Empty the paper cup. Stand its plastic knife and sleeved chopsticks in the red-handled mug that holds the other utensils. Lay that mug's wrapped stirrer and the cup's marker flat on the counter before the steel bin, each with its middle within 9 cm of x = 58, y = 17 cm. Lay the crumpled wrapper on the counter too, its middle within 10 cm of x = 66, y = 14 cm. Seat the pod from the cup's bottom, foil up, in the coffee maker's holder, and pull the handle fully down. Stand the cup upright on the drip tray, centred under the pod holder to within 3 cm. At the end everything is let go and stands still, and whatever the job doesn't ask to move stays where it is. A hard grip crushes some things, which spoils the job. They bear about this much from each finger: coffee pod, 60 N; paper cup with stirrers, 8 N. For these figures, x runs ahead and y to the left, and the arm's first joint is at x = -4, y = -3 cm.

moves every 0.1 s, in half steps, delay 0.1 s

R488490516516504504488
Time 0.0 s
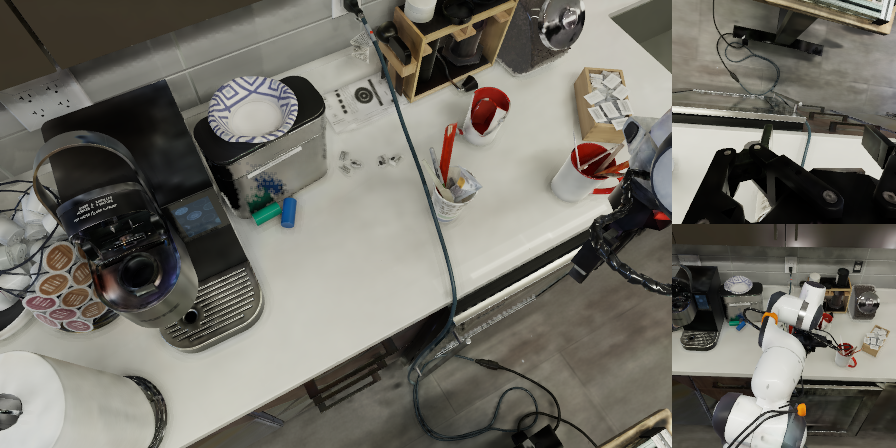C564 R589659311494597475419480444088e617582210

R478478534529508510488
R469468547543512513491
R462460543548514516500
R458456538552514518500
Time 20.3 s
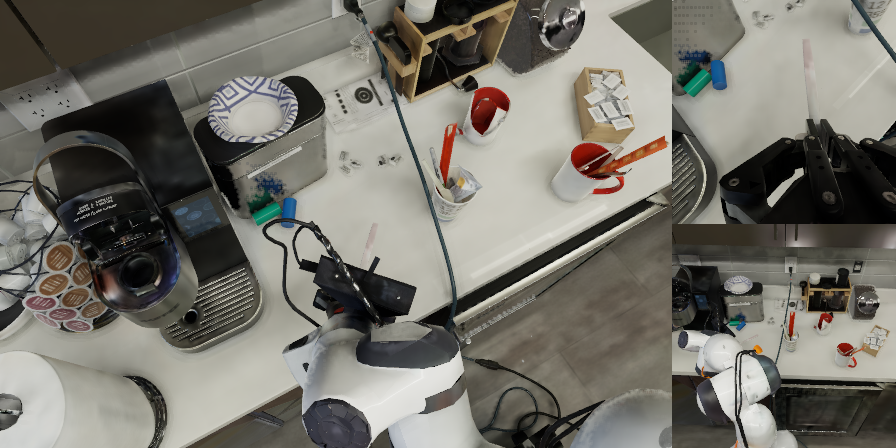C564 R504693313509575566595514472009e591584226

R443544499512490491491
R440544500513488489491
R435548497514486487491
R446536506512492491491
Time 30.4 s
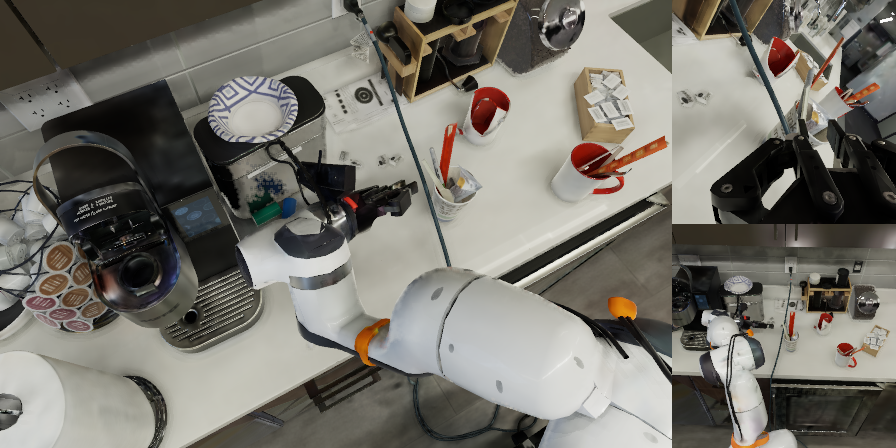C564 R530687362577529557560436451026e559613255

R498502508
hold
hold
R501496498
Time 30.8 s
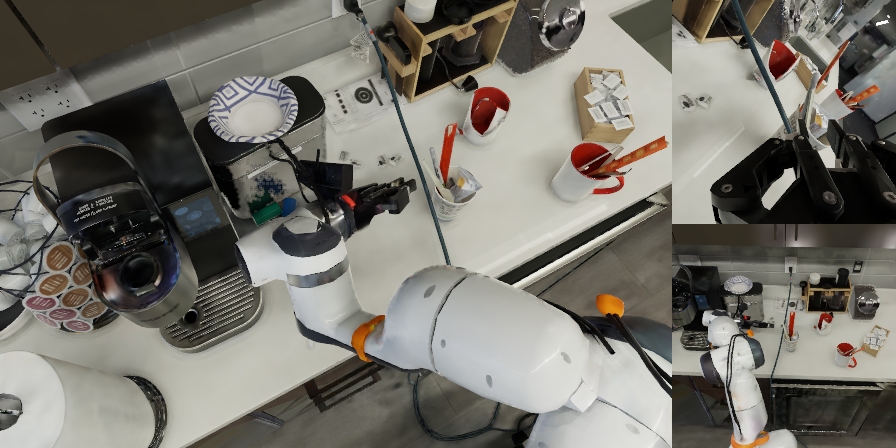C564 R530688364578527557559436450026e558615256

R502498497
R502500497
R502500497
R502500497
R502500497
R502500497
R502500497
R502500497
R502500497
R502500497
R502500497
R502500497
R502498497
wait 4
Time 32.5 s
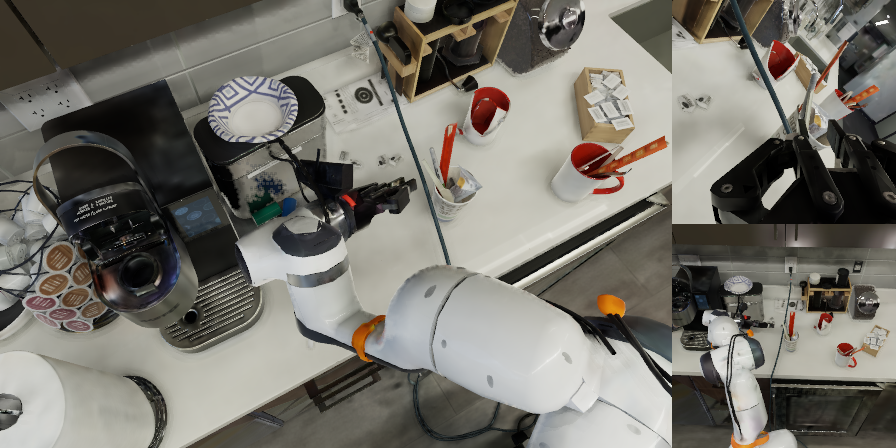C564 R530687364578527557559436450026e558615256

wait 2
R498504499
R498504499
R511498520
R525494537
R531492546
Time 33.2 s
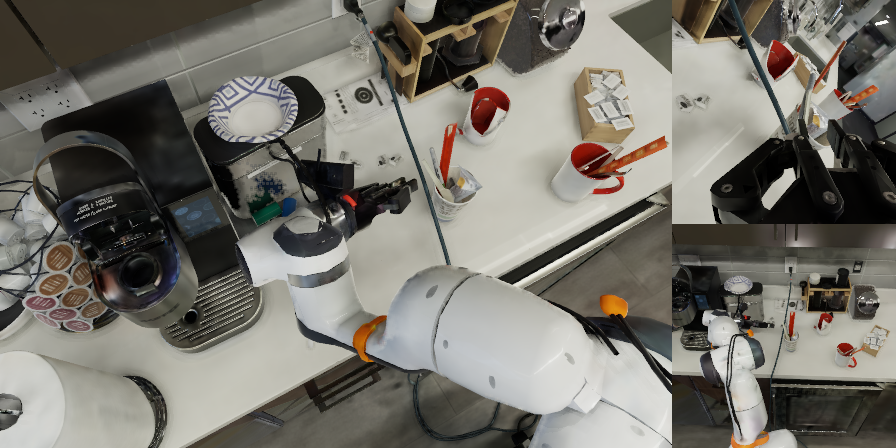C564 R531687364578527557559436450026e558614256

R536496550
R532498548
R526500543
R516500532
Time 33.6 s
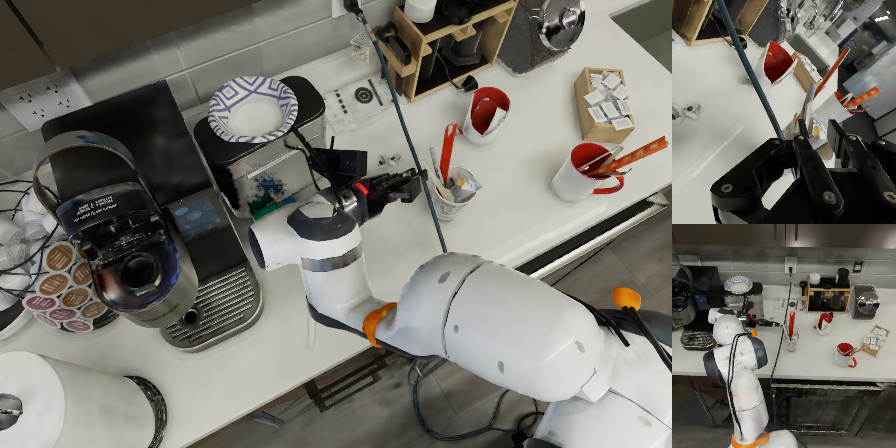C564 R536687369578528555558436450026e560614257

R512502528
R511504525
R513504526
R516504525
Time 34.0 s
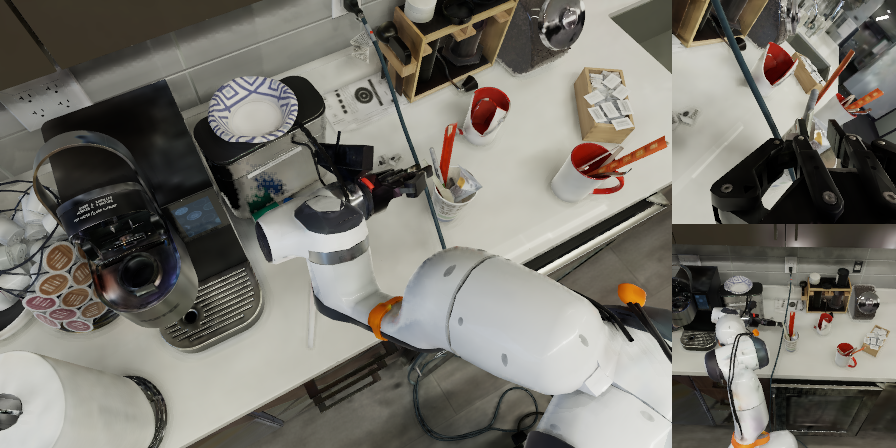C564 R538687371578529555558436450026e561614258

R517504526
R514504524
R509502521
R505500519
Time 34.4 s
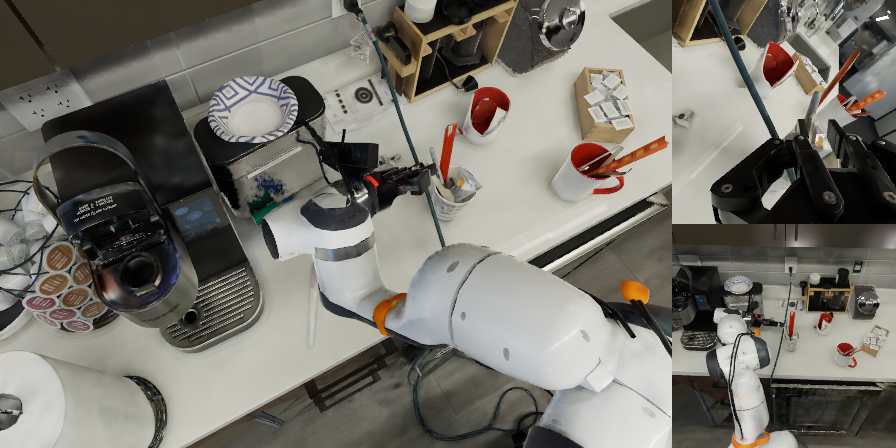C564 R541688372578528555558436450026e562614259

R502498517
R501498514
R501498514
R501498514
R502500513
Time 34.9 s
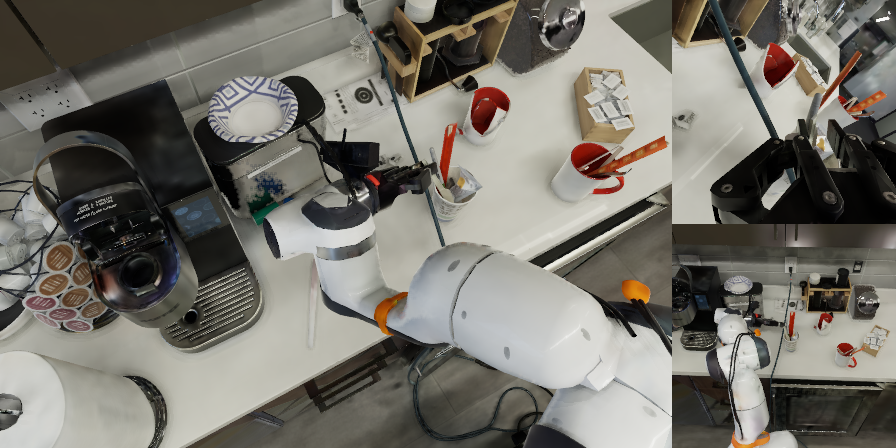C564 R541688373578528556559436450026e562614259

R502500508
R501500505
hold
hold
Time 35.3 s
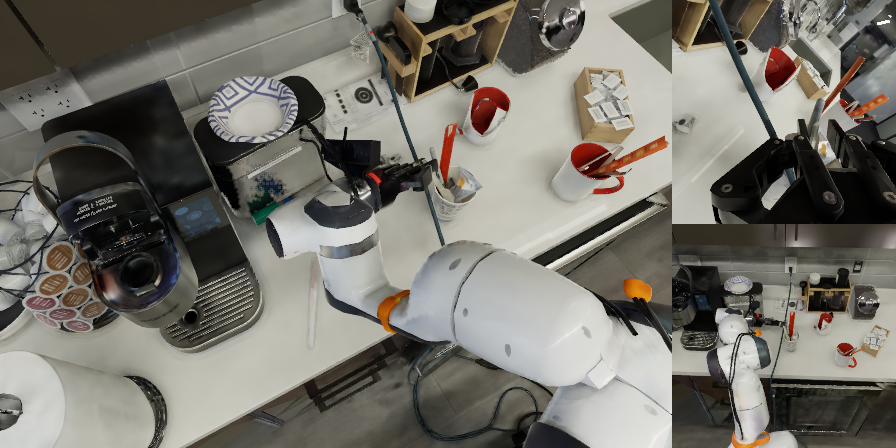C564 R541688374578528557559436451026e562614259

hold
hold
R498500499502500501474
R498500499502500501474
R498500499502500501477
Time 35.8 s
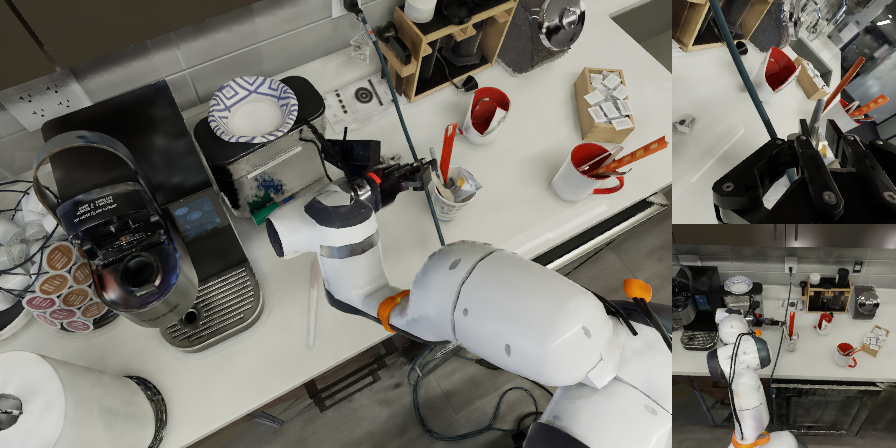C564 R541688375577528557559436451023e562614259

R498500499502500501486
R498500499502500501495
R499500497502500501495
R499500497502500501495
hold
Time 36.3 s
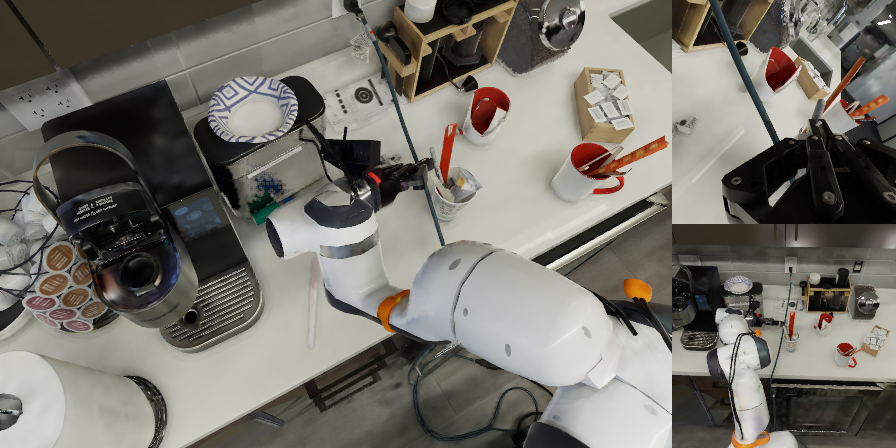C564 R541688375577528557559436450005e562614259

hold
hold
hold
R495488501
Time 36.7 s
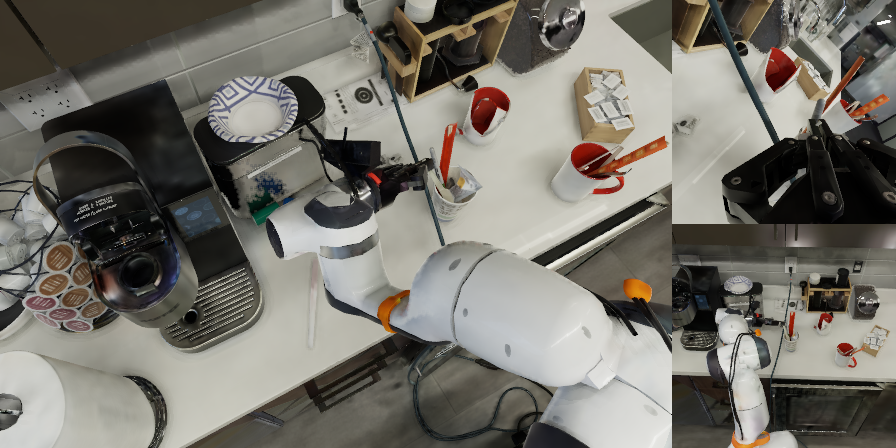C564 R541688375577527557559437450005e562614259

R490474506
R480448514
R472426521501500503495
R476406518508500514495
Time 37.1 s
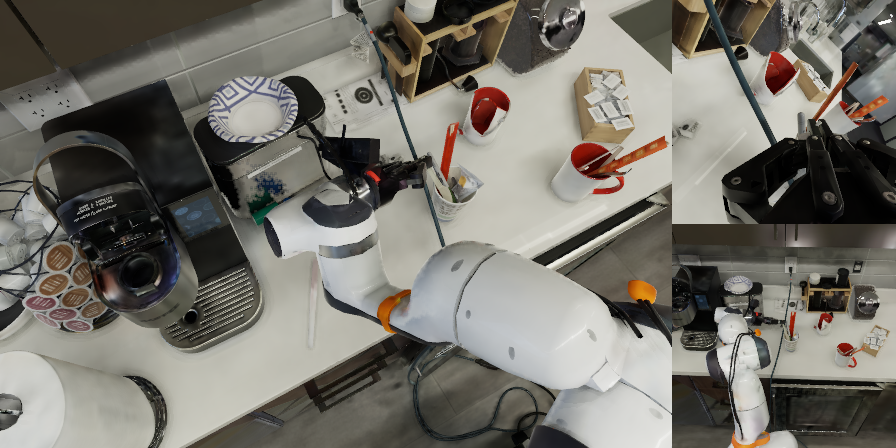C564 R539685375577528558561438450005e563613258

R486396513514502524495
R499396506517502531495
R508398502520502537495
R540424502515506530495
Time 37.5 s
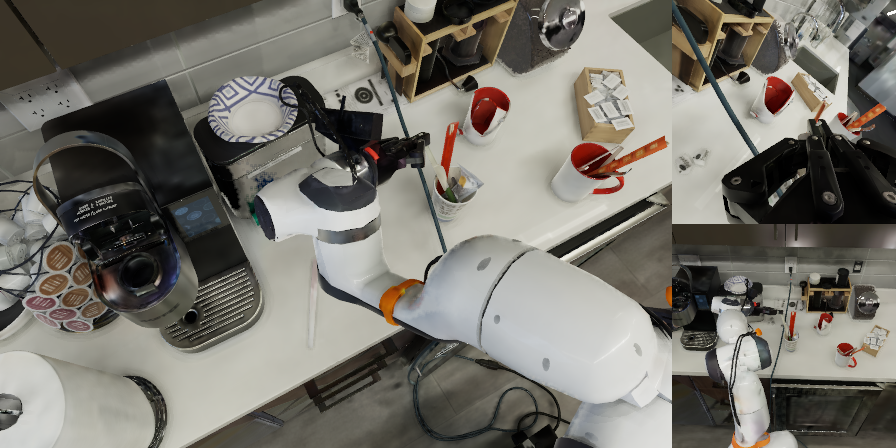C564 R536669378573530561567449445005e566608256

R570448506509510524495
R581472507504512516495
R588486511502514513495
R591490510503514511495
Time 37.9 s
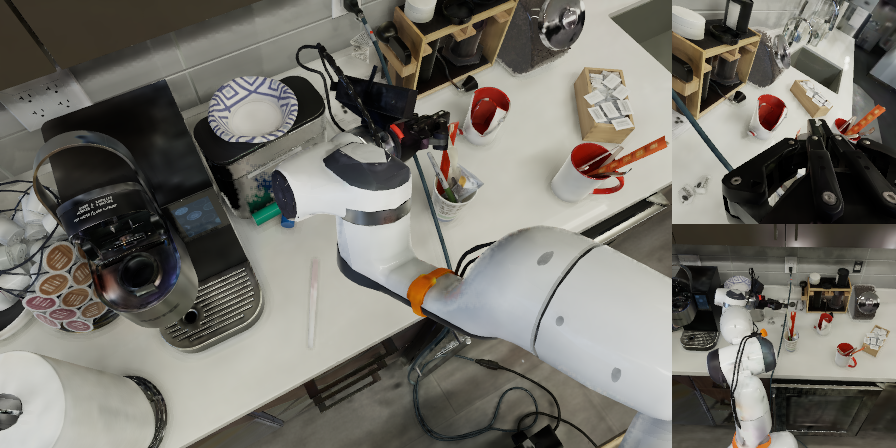C564 R544658379572533562570461440005e572601252

R593490511501514510495
R569494507499510509495
R573494509501510510495
R577494510503512511495
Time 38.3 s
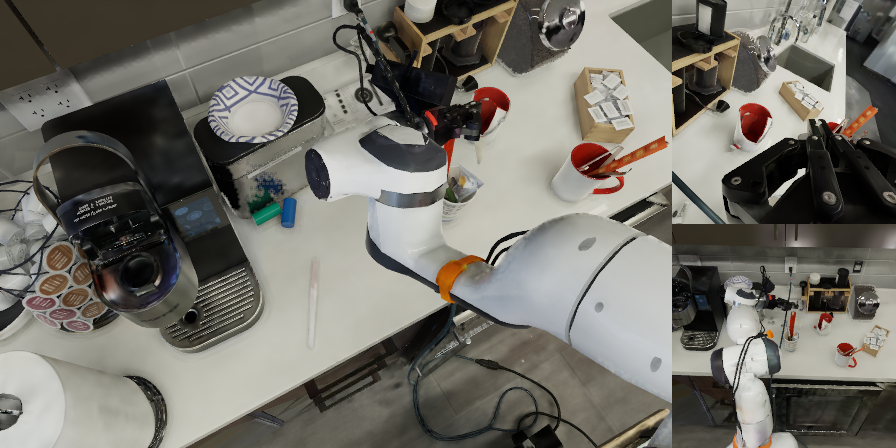C564 R557655382574533558567464435005e577598252

R582494510503512511495
R589494514503514511495
R593494514504514514495
R581496512503514511495
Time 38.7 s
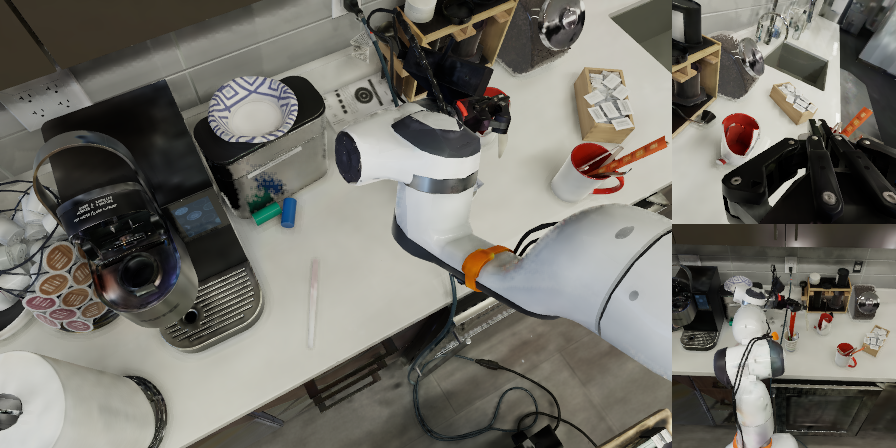C564 R569653384576534555565468430005e581596251

R583498513503514511495
R583500513503514511495
R580502513505512512495
R586502515504514514495
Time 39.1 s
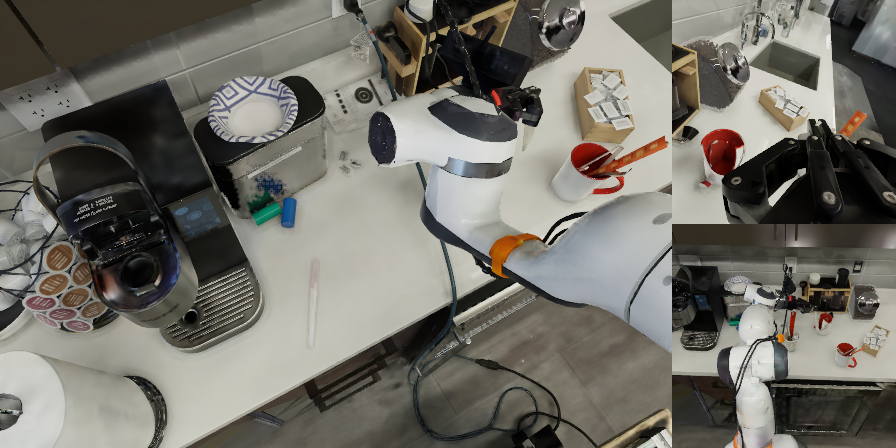C564 R581652386578535552561473426005e585595251

R591502515504514514495
R580502513505514512495
R582504514505514512495
R583506515505514512495
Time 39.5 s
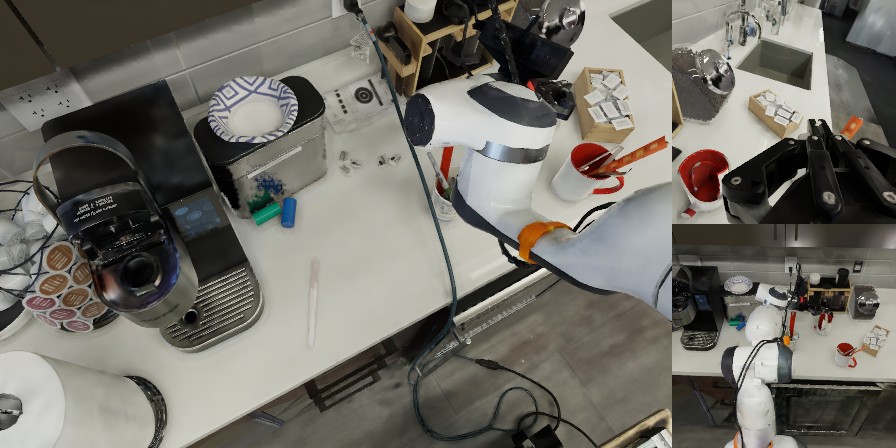C564 R595652389580536548558478421005e588594252

R577506514505514512495
R582510517505514512495
R585512516505514512495
R584514518503512511495
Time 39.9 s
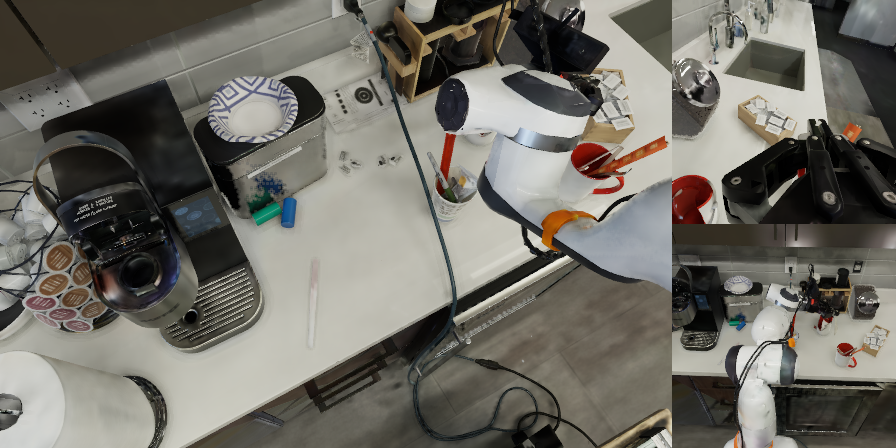C564 R607652391581537545553482417005e591594253

R569514516501510510495
R558514515502510508495
R547514515502508508495
R538516515502508508495
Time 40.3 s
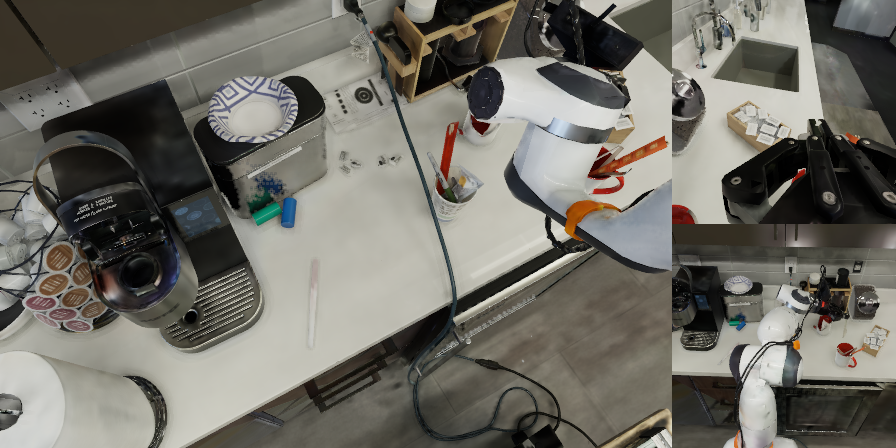C564 R618653393582539542550485415005e594594254

R533516514502508508495
R529516514501508505495
R524514514501506505495
R521514516500506504495
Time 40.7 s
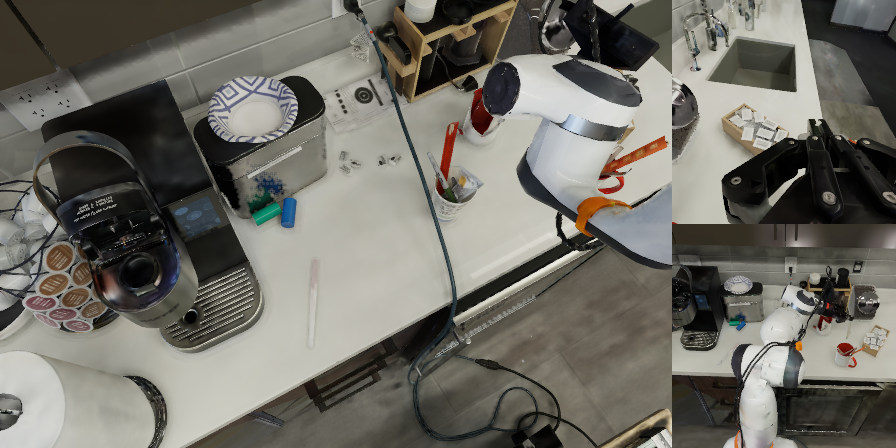C564 R623654393582540541549487414005e595594254

R521514516500506504495
R521514516500506504495
R518514517500506504495
R513512517500506504495
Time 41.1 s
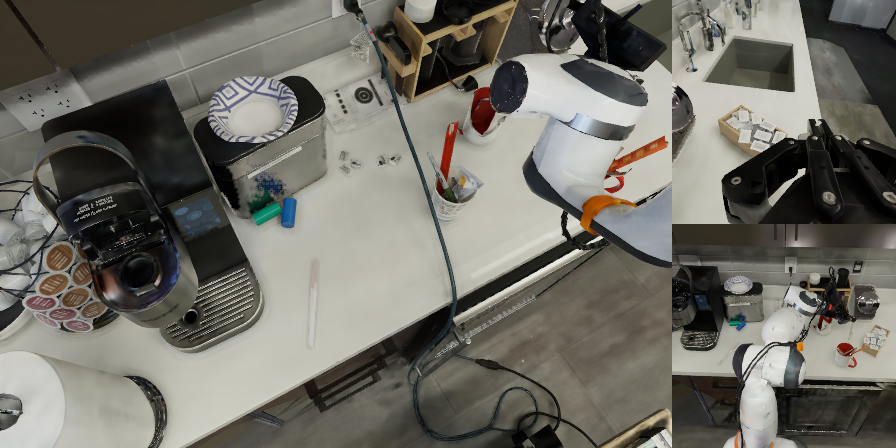C564 R626654393582540540548488413005e595594255

R508510518
R503508518
R502508517
R501508519
R501508519
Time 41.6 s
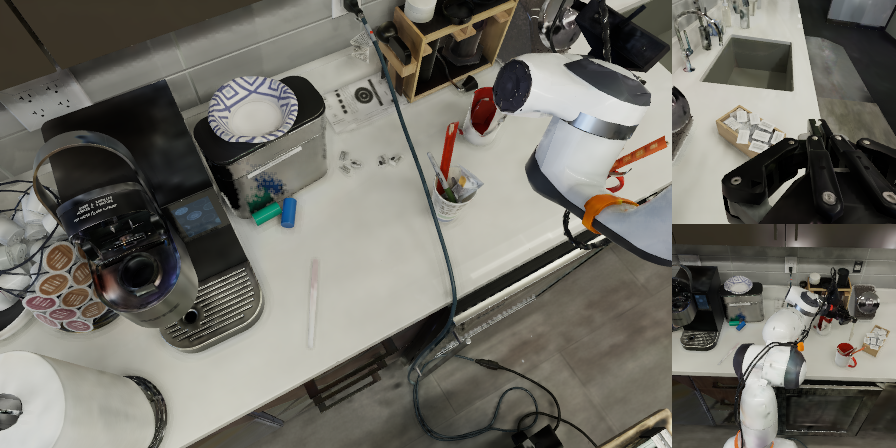C564 R627655393582541539547488412005e596594255

R501504519
R502502517
R503500511
R501498505
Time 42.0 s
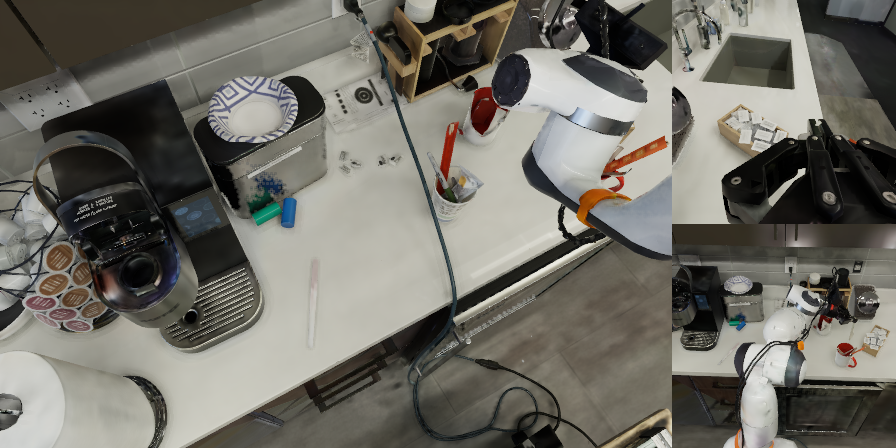C564 R627656395582542538546490412005e595595257

hold
R500496496
R500496496
R501498494
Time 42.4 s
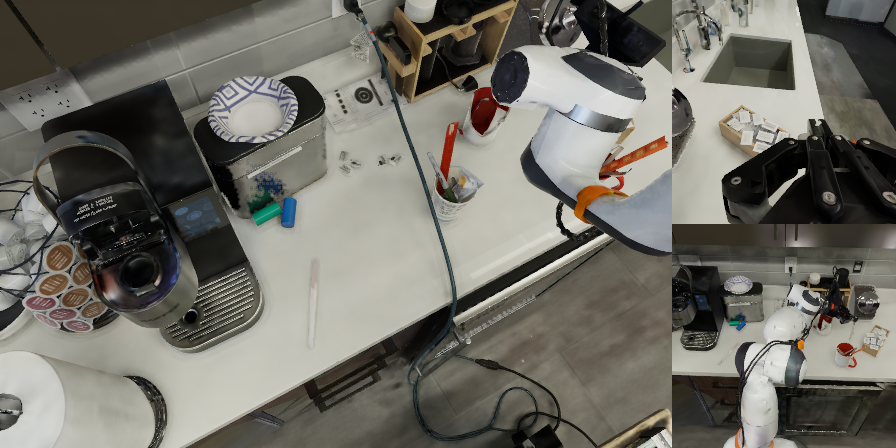C564 R627656396583542538546490412005e595596258

R501498494
R501498494
R500498493
R500498493
R500498493
R500498493
R500498493
R500498493
R500500493
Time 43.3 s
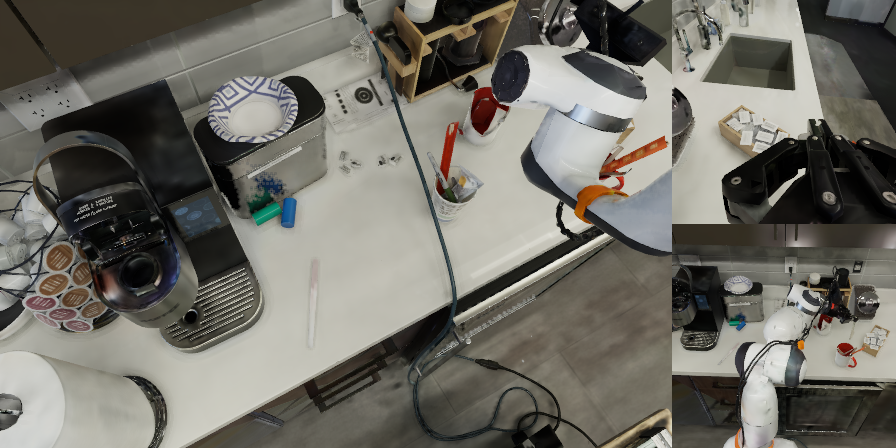C564 R627656396583542538546489412005e595596258

R500502493
R499502495
R499502495
hold
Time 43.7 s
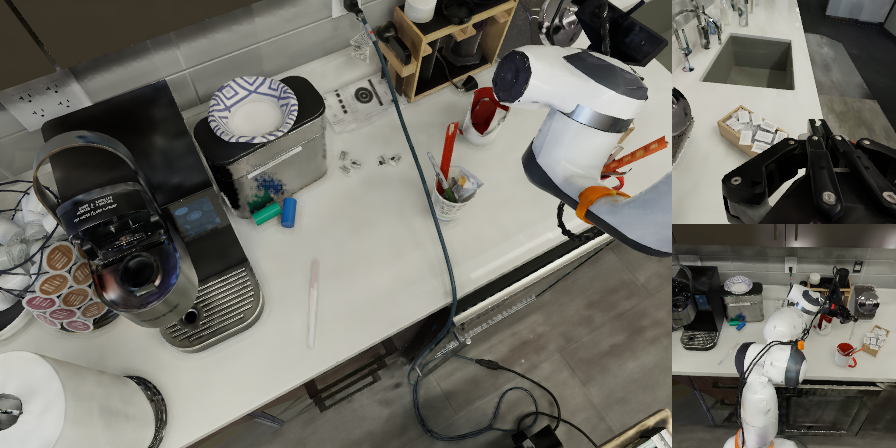C564 R628656396583542538546489412005e595596258

hold
hold
hold
hold
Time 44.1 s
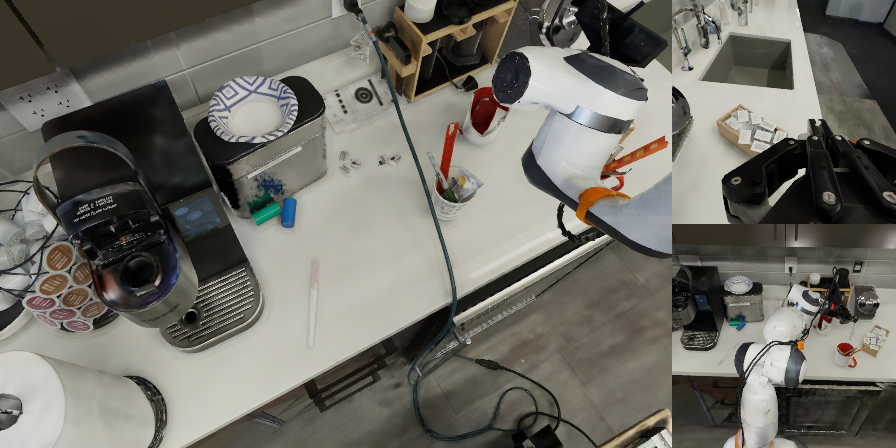C564 R627656395583542537546489412005e595595257

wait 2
R502518501
R503536499
R504560498
R504576498
R502588504
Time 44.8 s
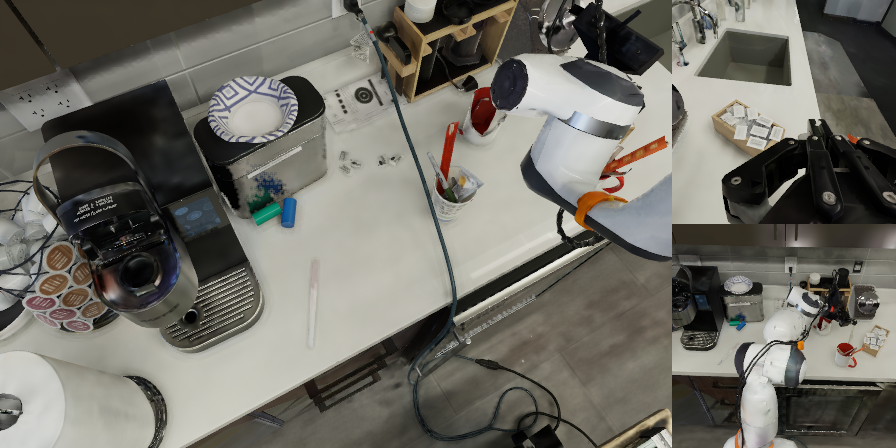C564 R628660393583543536545487412005e595596258

R502594508505496499495
R504588514506496497495
R504578516506494497495
R504556521506494497495
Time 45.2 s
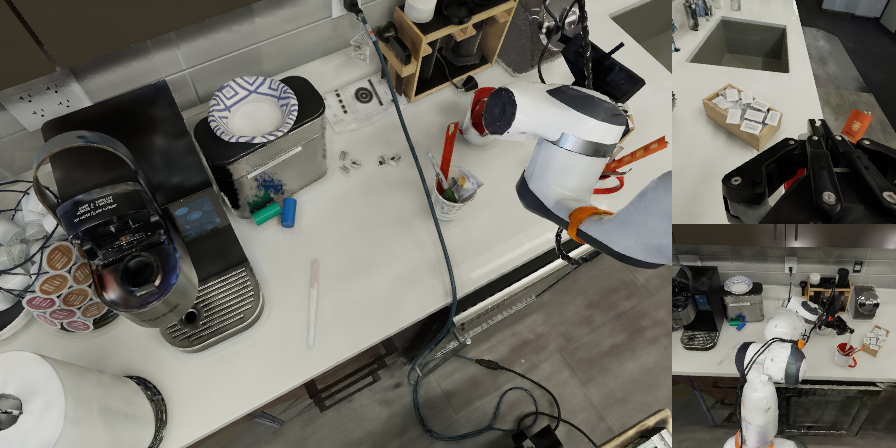C564 R628673391583543535544487411005e594597259

R506544522507494500495
R506538522507496500495
R509536521507496500495
R508528523505496499495
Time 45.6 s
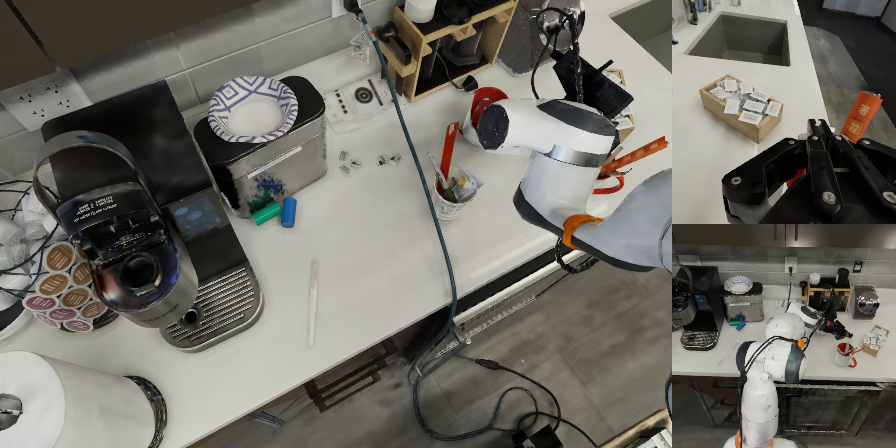C564 R628679390583543535544487411005e593598261

R509526524505494499495
R508526526505494499495
R509526524505494499495
R509528524505496499495
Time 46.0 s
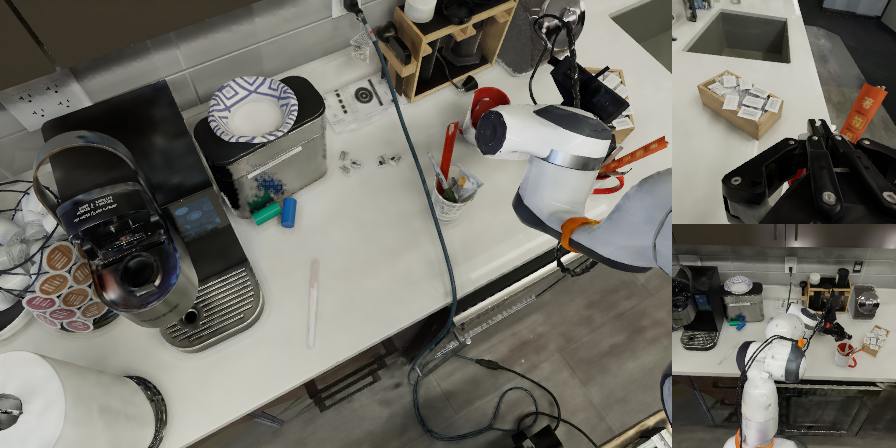C564 R628682390583543535544487411005e593599262

R509530524505496499495
R509526524505496499495
R508522526505494499495
R508516526505494499495
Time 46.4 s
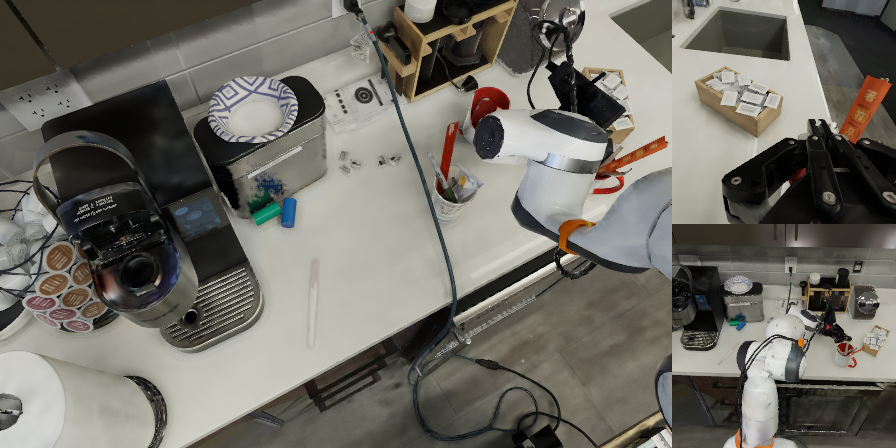C564 R628685390583543535544487411005e592600263

R508512526505494499495
R508510526505496499495
R507508525505496499495
R507508520505496499495
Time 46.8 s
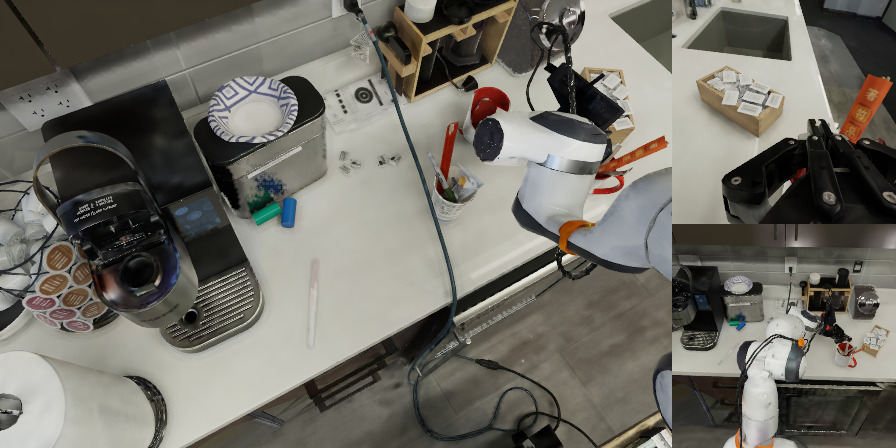C564 R628686390583543536545488412005e592600263

R504506516
R502502513
R499498509
R499496506
